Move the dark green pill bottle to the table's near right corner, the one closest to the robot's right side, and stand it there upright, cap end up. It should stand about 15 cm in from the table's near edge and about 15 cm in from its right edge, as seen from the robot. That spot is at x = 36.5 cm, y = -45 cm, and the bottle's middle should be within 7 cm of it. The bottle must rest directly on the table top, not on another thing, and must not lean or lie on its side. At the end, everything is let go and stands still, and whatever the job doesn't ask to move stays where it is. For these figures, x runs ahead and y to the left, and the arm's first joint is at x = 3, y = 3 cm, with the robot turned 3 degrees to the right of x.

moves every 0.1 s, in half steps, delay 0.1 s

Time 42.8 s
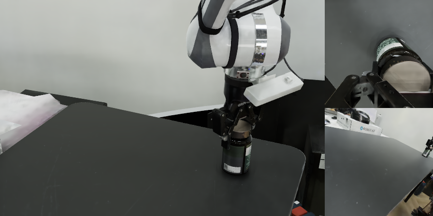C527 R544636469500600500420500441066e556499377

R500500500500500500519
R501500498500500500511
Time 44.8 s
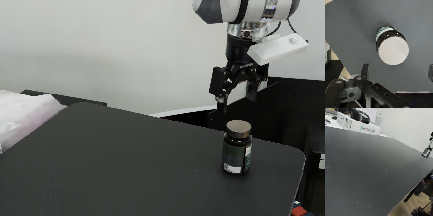C527 R543614471497600503421499439088e563490367

R511488487495504491500
R513494488495504491500
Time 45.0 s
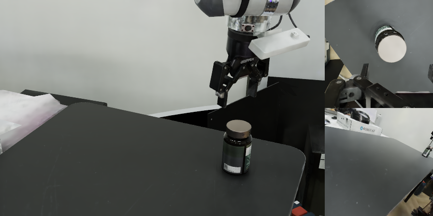C527 R543612471496600502420498439088e564489366

R513492490495502491500
R513492490495502491500
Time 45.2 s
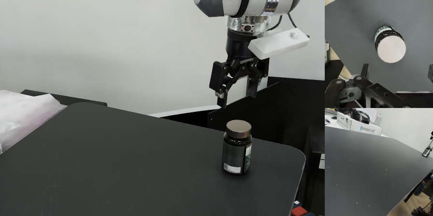C527 R543612470497600502420499440088e564489366

R509492493496502494500
R505490498
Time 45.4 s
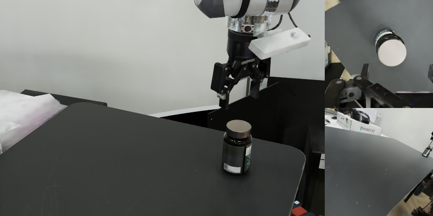C527 R544613469499600501420499440088e563489366

R502492501
R499492502
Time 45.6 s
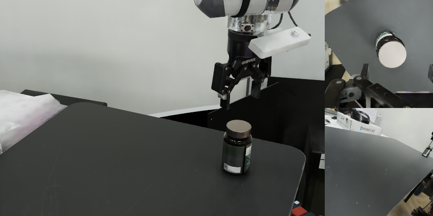C527 R544612469500600500420500440088e563489366

R499496502
hold
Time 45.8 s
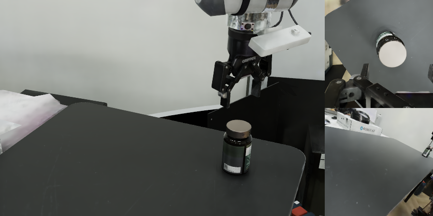C527 R544611469500600500420500441088e564489366

hold
hold
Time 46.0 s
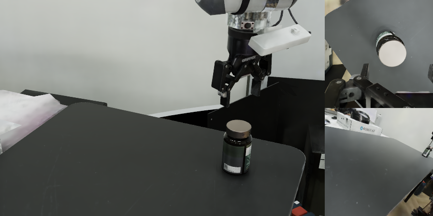C527 R544611469500600500420500441088e564489366

hold
hold
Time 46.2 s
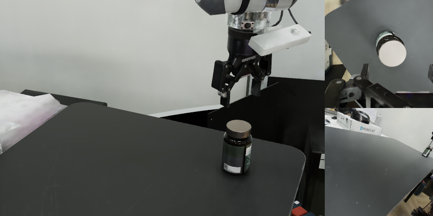C527 R544611469500600500420500441088e564489366

hold
hold
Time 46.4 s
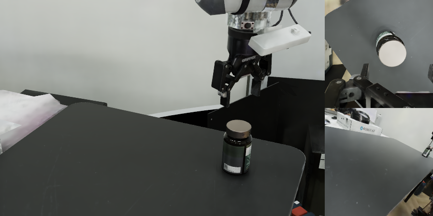C527 R544611469500600500420500441088e564489366

hold
hold
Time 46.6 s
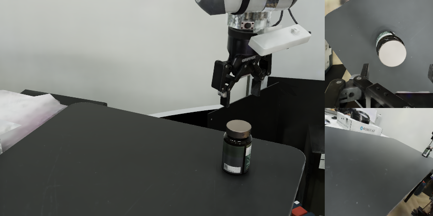C527 R544611469500600500420500441088e564489366

hold
hold
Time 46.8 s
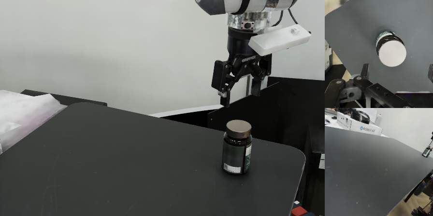C527 R544611469500600500420500441088e564489366

hold
hold
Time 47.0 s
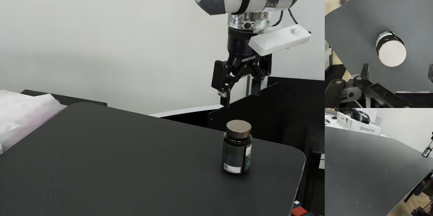C527 R544611469500600500420500441088e564489366

done
